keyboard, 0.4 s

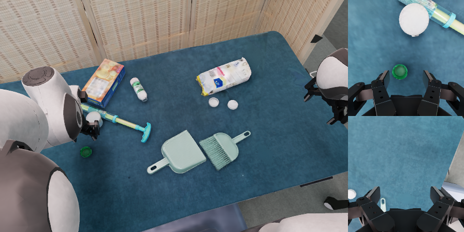R 439 638 375, 0 100 0, 51 0 -86, 85. L -304 756 338, -1 100 -1, 100 1 10, 57. Camera 840, 0 87 49, 100 0 0

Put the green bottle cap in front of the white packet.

L> a14 f1 s19
